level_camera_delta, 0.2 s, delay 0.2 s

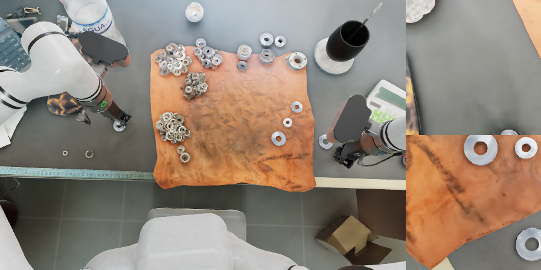R 357 698 112, 0 100 0, 49 0 87, 15. L -197 695 195, 0 100 -1, 91 -1 -42, 22. Camera 716, 2 98 22, 100 -2 0

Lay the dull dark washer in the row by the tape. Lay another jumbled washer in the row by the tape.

R501483501500500500496 L500483501501500500495
